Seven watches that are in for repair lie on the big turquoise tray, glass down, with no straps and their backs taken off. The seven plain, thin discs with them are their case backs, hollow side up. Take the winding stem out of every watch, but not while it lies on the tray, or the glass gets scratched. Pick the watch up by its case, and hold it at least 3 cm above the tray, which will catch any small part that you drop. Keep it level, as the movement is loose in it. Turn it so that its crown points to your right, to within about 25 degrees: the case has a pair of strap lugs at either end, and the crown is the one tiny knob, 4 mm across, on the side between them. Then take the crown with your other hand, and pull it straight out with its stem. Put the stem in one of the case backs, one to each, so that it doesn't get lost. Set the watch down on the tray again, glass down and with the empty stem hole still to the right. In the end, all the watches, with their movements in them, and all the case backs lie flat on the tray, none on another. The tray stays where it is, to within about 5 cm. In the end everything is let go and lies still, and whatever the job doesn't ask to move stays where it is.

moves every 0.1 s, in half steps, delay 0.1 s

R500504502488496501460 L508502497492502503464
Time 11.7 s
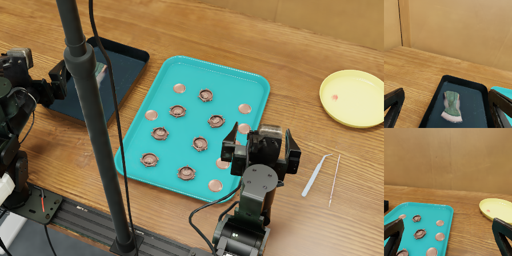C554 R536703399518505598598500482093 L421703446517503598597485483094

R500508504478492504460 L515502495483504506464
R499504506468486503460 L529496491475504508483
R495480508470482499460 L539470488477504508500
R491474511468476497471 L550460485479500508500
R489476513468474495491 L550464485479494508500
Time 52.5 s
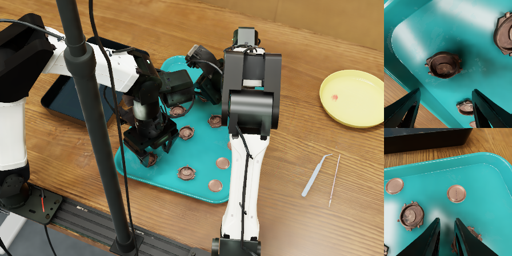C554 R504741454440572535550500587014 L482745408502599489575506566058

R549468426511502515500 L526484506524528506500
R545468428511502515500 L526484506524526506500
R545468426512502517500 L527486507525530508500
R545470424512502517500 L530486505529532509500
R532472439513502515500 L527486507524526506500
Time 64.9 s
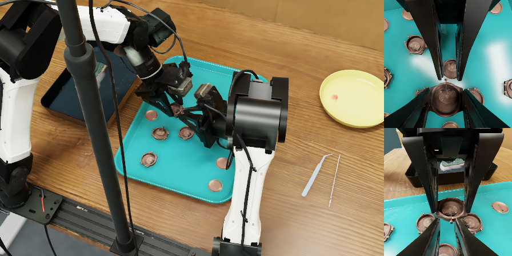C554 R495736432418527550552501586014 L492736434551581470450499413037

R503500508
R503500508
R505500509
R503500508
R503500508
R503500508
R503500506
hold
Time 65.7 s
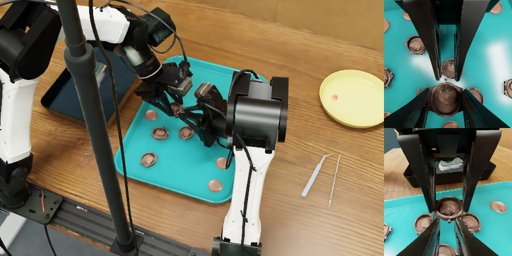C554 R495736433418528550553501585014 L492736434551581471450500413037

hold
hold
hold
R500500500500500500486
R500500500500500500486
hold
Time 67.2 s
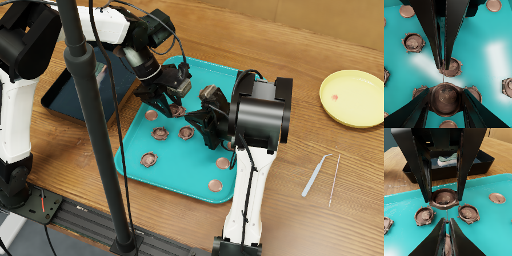C554 R499739432419530550554505584002 L491737434550581470450499413037

R546484486502508484498 L504496502
R558482507502514474498 L507498489
R572486529501520466498 L510498475
R584490546500522462498 L515506447
R589492553498522462498 L519518423
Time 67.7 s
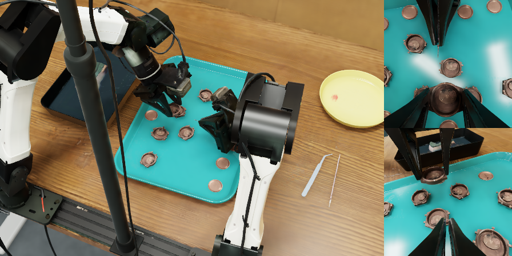C554 R508741430426544551561510579002 L491736433551581472451501413037

R576492545501518468498 L517522423496500504490
R570494541501516472498 L513526423495498506490
R567502534494516475498 L513530425497496506490
R573506537490518475498 L514532413497496508490
R556508525492514481498 L508526436495496508490
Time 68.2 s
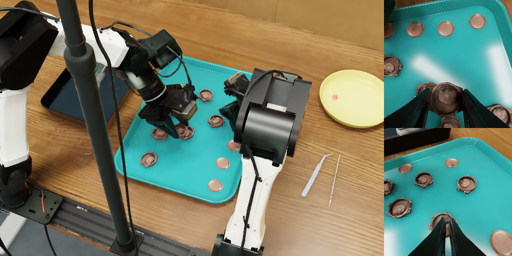C554 R520740439441559556570503571002 L495739418552580471449502414037

R552514521490514483498 L508528440495494508490
R550516519488514483498 L511530443499494506490
R552516521488516483498 L510532437499496506490
R548512519489514485498 L505528442497496506490
R541512512489514489498 L502526458497496506490
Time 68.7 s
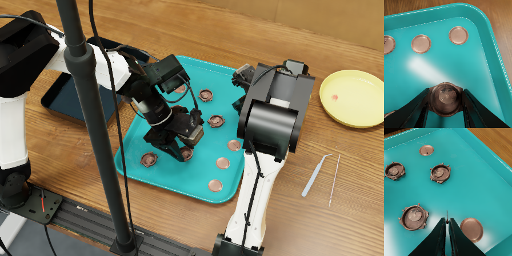C554 R528743444453569555576500565002 L498743406551580470449501414037

R537512510489512491498 L501524466499496506490
R531512507491512493498 L503524470
R529510507493510493498 L501524472
R526510502492510495498 L500524476
R522508502494508497498 L498522480
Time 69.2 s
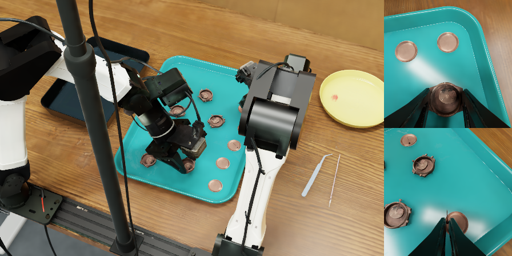C554 R533745446460575553579498562002 L499746400551581470450500413037

R516510500496506500498 L498524484
R514514497496506500498 L497528488
R512516497 L497530490
R512510497 L495528489499500506490
R510506497 L491530487499500508490
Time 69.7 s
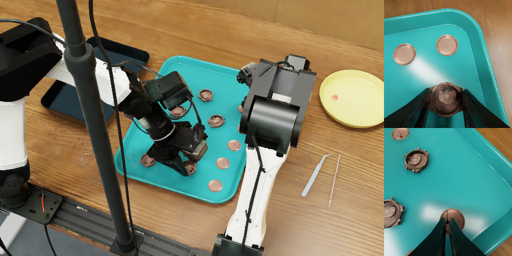C554 R534747446462576552580499560002 L500746400553580471451501413037

R508504497 L491528487499500508490
R508502497 L493528489499500508490
R508504497 L493526489499500506490
R508504497 L495526489499500506490
R506504497 L493526491499500508490
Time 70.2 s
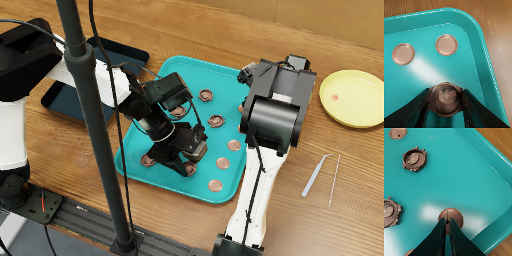C554 R535747446463576553580499559002 L500747399553580471451501413037

R502502496 L494520495499500506490
L496510498
L498504498
hold
hold
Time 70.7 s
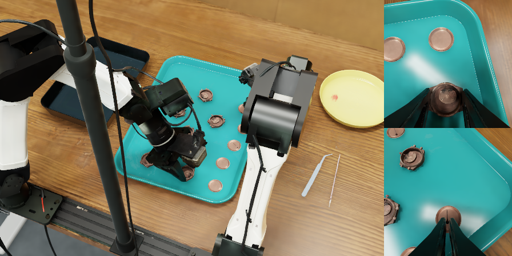C554 R535747446463577553581499559002 L499750398550582471451500413037

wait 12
R498498502500498500514 L502498500500500500523
R500496504500498500512 L504498500500500500523
R499486506500498500508 L508484503500500500514
R499478508 L514472503
R507458507506496503500 L521464514505508509500
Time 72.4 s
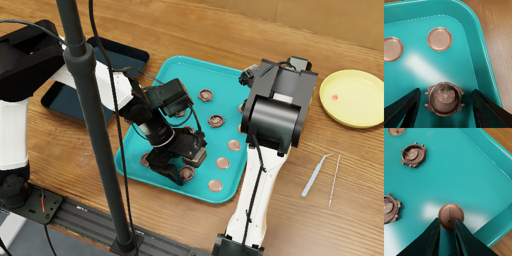C554 R535748445462577551581501559014 L498750398549582471451498413058

R516438505514494503500 L534454527513514511500
R529424493520490504500 L543452550523522514500
R536412481526486504500 L542456564530530519500
R541422466530482503500 L543464578534534519500
R543442454530480505500 L544472591537534516500
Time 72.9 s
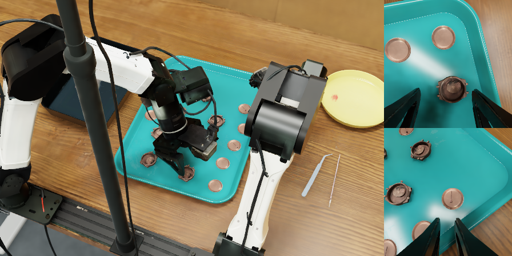C554 R540743439458575551581506559014 L500745402529591470443491418058

R526460460524480502500 L535480576531528509500
R520472454522480502500 L530488581531526511500
R523472448524480502500 L528488591533526515500
R522472456522482502500 L528488585529522511500
R526472460524482500500 L525492593531524511500
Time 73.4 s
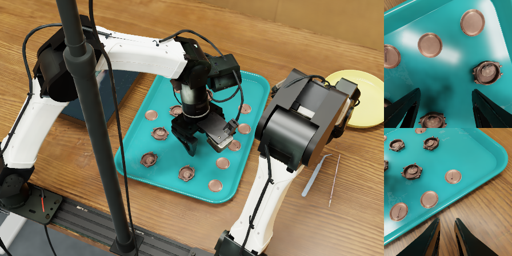C554 R548740428451568554577506564014 L506743414512597481429495429058

R522474464524480502500 L523492593531524515500
R523476472524484500500 L524494589529522513500
R523480488524484496500 L519496580529520511500
R518482500520486496500 L513492572527518511500
R518484504518488498500 L512492565525516508500
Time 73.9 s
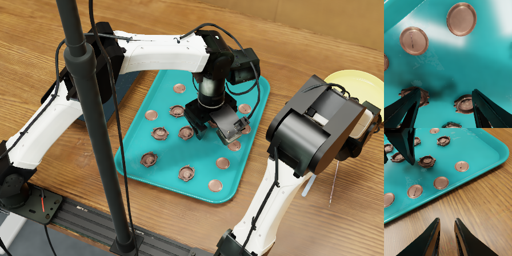C554 R552738419444562554573505569014 L510745426500600494420497439058

R518484504516490498500 L511492557523514508500
R516486505514492497500 L505492549519512508500
R511486509512494497500 L506492545518512506500
R509486513510496497500 L506492541518512506500
R509486513508496497500 L506490539516510505500
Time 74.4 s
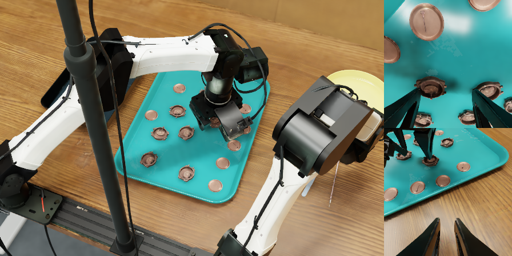C554 R554738417442560555570503571014 L512746433495600505416498446058

R509488513506498497500 L507492537518510506500
R509488513506498499500 L505492533514508505500
R505490509 L502490526510506503500
R503494506 L502488522508504501500
L502488518506504501500
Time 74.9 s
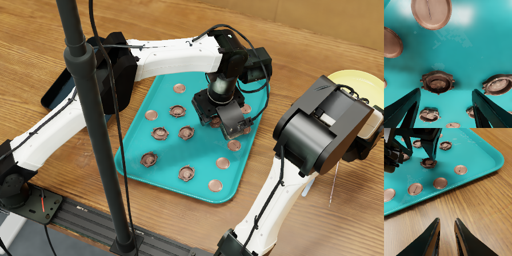C554 R555737418442559556569500572014 L512746436492599510414498449058

L502488516506502499500
L502488516
L501490512
L503490508
L501494506
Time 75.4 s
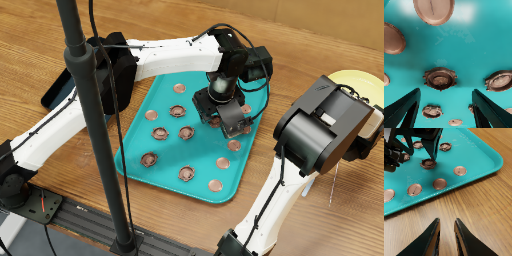C554 R555736419442558556569500572014 L512745437492599513413500450058

L500496504
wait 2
L500508502
L502516502
L500516500
L498522500
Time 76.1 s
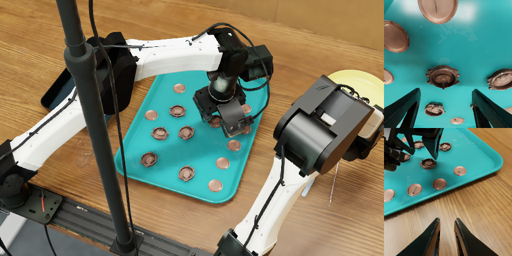C554 R555736419441558556569500572014 L513745438493599513413501451058

L498528500
L496534500
L492534497497498506500
L492536497497498508500
L492538497497498506500
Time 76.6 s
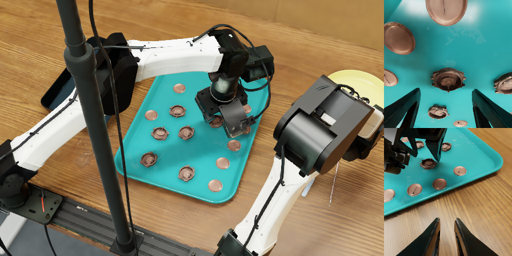C554 R555736419441558556569500572014 L514746438494599514413502451058

L494532499497498506500
L496520500
L494518497
L498514500
L498508500
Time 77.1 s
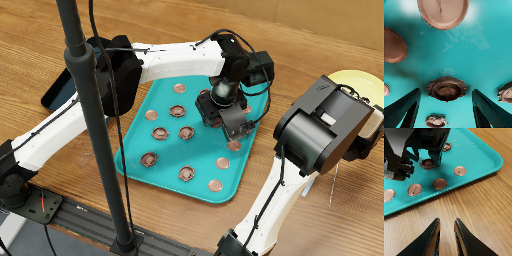C554 R555736419441558556569500572014 L514750438493599513413500451058

L498508500
L498508500
L498506500
L498504500
hold
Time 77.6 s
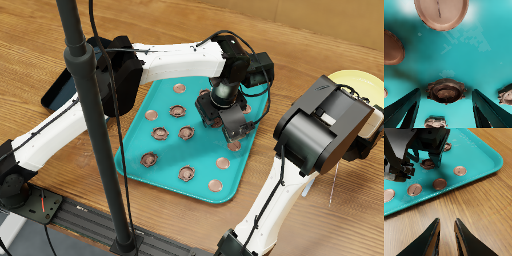C554 R555736419441558556569500572014 L514751438492599513413500451058

hold
L498502500500498500469
L498502500500498500469
L496502500500498500485
L496502500500500500492
L496502500498500500492
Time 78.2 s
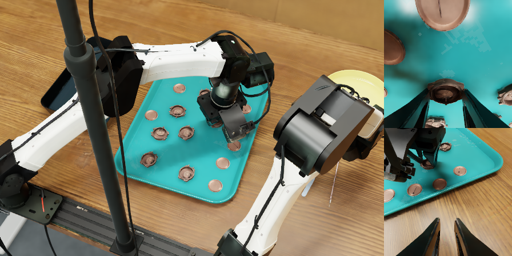C554 R555736419441558556569500572014 L514751438492599513413500450037

L496502498498500502492
L496490500
L498478500
L492458499500488500490
L494440503503474494490
L487430505503460492490
L485420507505450490490
L485422507507446487490
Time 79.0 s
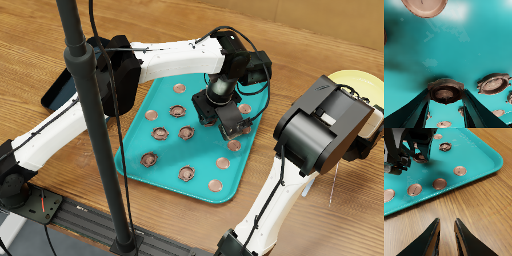C554 R555736419441558556569500572014 L508747437484598510420493440037

L487428507507442485490
L484436502507442485490
L476448496505440488490
L477458492503440488490
L479462492503440488490
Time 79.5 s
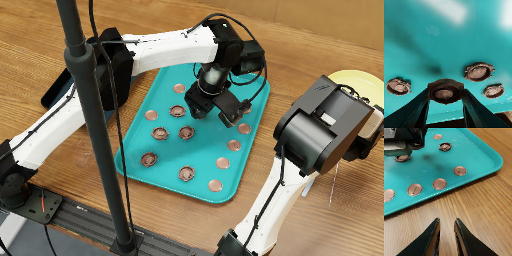C554 R555736419441558556569500572014 L503742437481598509445497416037

L481462492501440488490
L486460495503440486490
L488460495503440486490
L489460493503440488490
L491462493503440488490
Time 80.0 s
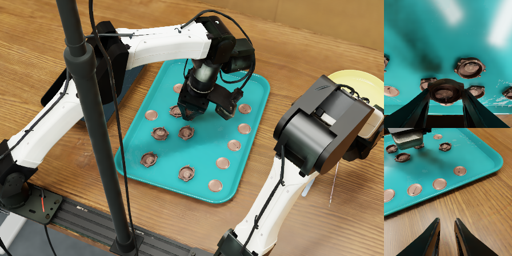C554 R555736419441558556569500572014 L497742436478597503479498402037

L491462493503440488490
L493462493503440488490
L493462493503440488490
L494462495503438488490
L496462496503438488490
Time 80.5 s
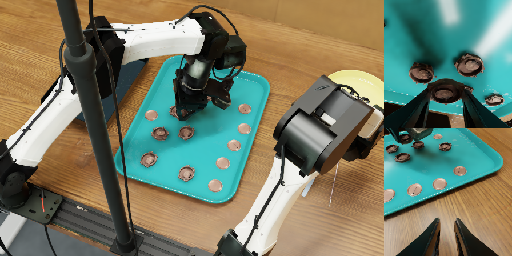C554 R555736419441558556569500572014 L494742436477597497515501401037

L498464496503440488490
L499464494503440488490
R492500499502498500500 L501464494503440488490
R486500501504498502500 L501464494505440488490
R472500503506498505500 L503464494505440488490
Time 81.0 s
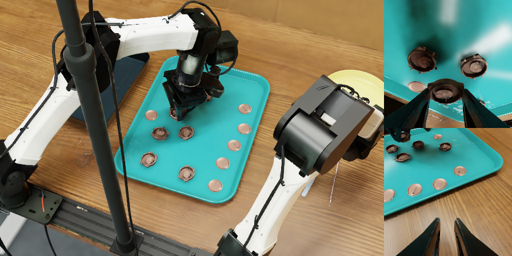C554 R555736419441558556569500572014 L492742435479597491549503413037

R457500504505496507500 L501462494503440490490
R440498500505496513500 L503462494503438490490
R427492503505496513500 L502464496503438490490
R419486504507496513500 L504464496503440490490
R415478506507498513500 L505464494503440490490
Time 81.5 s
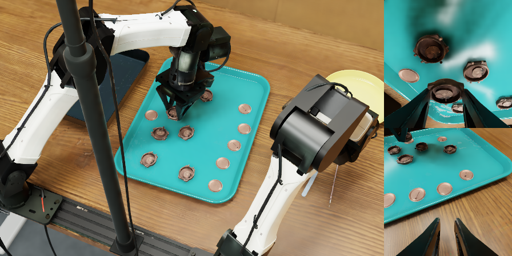C554 R549739420439555557567498574014 L491741435483598487577505437037

R409478505505498515500 L507466495503440490490
R405480505502498516500 L505464494503440490490
R401482505500498518500 L506464497503440490490
R399484503498500520500 L506464497503438492490
R400486501496500522500 L506464497503438492490
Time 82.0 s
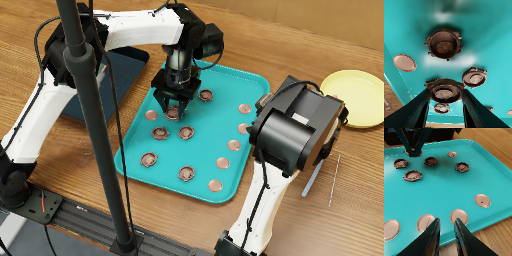C554 R533738424437549559565492576014 L491741435488598484595506468037

R402486497494500524500 L506466497503438492490
R406488495492500523500 L506466497503440492490
R410490495490500521500 L506466499503440492490
R416492496490500519500 L508466499503440492490
R424496497490500517500 L508466499501438492490
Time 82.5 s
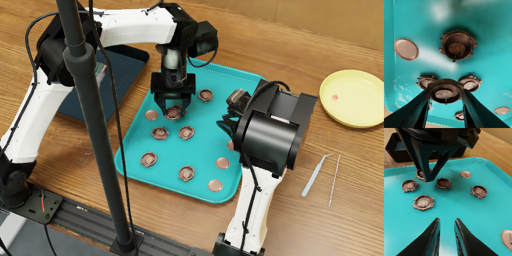C554 R516736428431541560563492577014 L491741436494598483600507505037

R436500496491502515500 L506466497501438492490
R444506497489502515500 L506466497501440492490
R452512495487502513500 L508464497503440492490
R456520494487502513500 L508466499503440492490
R463520492489502511500 L506466499503438492490
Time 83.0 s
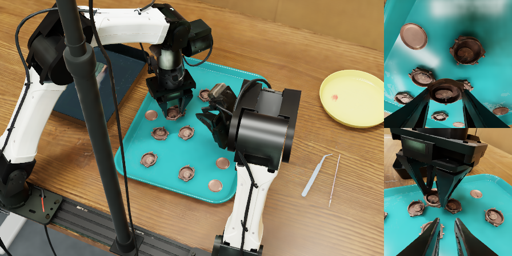C554 R505733431427534559561493579014 L491741437500599484591507540037

R465520491489502511500 L506466499501438492490
R469518491489500511500 L506466499501438494490
R471518493491500511500 L506468499501442494490
R477516490491500509500 L506470499501456492490
R477516490489500507500 L506470499501466492490
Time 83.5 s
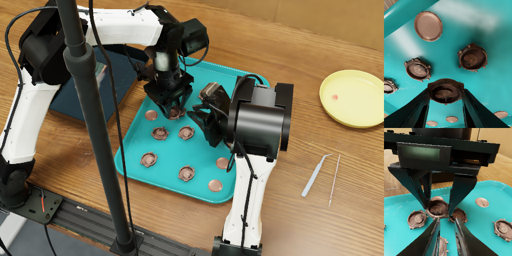C554 R500734433425529559560495580014 L491741437505599486571506570037

R477512490491500505500 L506468499503472492490
R475512492493500505500 L506468499503474492490
R476512494494502503500 L506468499503482492490
R478514496492502503500 L506468499503490492490
R484512495492502501500 L506470499503496492490
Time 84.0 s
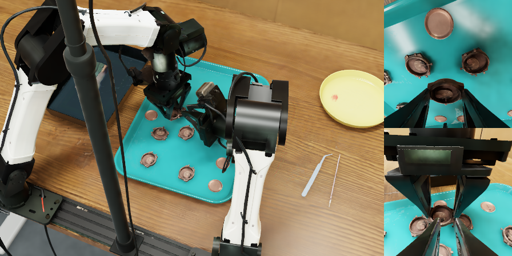C554 R497734433423527558559497580014 L491741437506599487559507580037

R488512495492504499500 L508470499503498492490
R492508495494504499500 L508470499503498492490
R492508495 L506474499503500492490
R494506495 L506482499
R493506493 L502494496
